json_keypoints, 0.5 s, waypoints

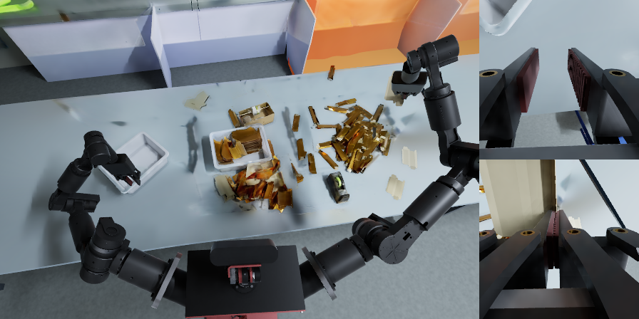R 565 -674 527, 35 -50 -79, -45 -83 33, 1. L 375 465 231, 0 -2 -100, 2 -100 2, 29. Camera -120 15 1313, 48 -2 -88, -5 -100 0
{"right": {"points": [522.8, -613.5, 622.1, 569.1, -665.2, 523.7, 559.9, -682.3, 530.5]}, "left": {"points": [375.9, 467.8, 350.6, 375.8, 440.9, 231.1, 375.0, 489.8, 230.1]}}

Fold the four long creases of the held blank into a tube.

{"right": {"points": [575.7, -425.0, 633.4, 638.8, -471.8, 542.1, 626.4, -487.4, 543.7]}, "left": {"points": [375.9, 467.8, 350.6, 375.7, 440.5, 231.1, 375.0, 490.2, 230.1]}}
